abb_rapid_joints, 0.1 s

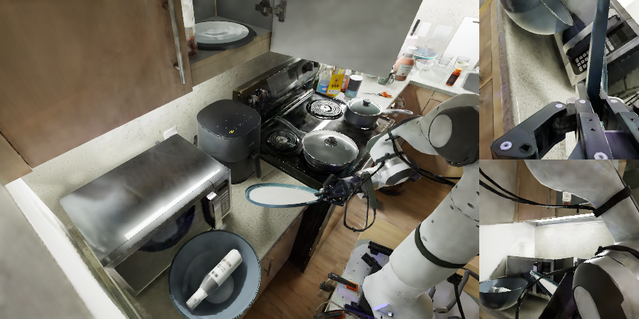R joints -27 3 -34 -155 67 91 -29, 336 -109 168, 62 75 -21, 60 -29 75, 12. Camera 235 532 930, 43 -57 -70, -80 -60 0
MoveAbsJ [-27.0,3.0,-33.7,-154.9,67.0,91.4,-28.6], vmax, fine, tool0;
g_MoveTo 11.7;

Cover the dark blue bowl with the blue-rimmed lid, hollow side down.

MoveAbsJ [-25.4,6.1,-32.5,-146.2,64.1,78.0,9.1], vmax, fine, tool0;
g_MoveTo 0.0;
